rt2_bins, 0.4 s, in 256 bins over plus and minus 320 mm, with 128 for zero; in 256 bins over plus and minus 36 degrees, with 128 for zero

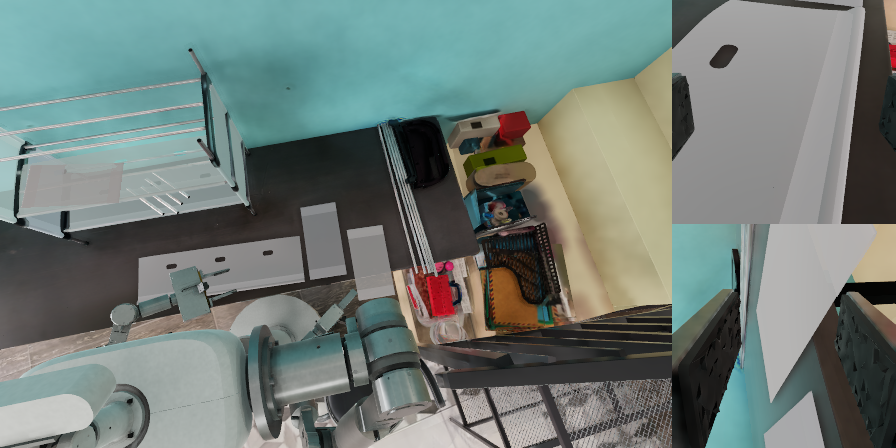R 141 -387 32, 56 -78 -26, -16 20 -97, 36. L 269 27 83, 20 -89 -40, -98 -21 -1, 70. Camera 70 -319 1260, 27 -5 -96, -20 -98 0

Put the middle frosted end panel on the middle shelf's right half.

0 129 127 120 108 113 130 157 128 128 128 128 128 128 65
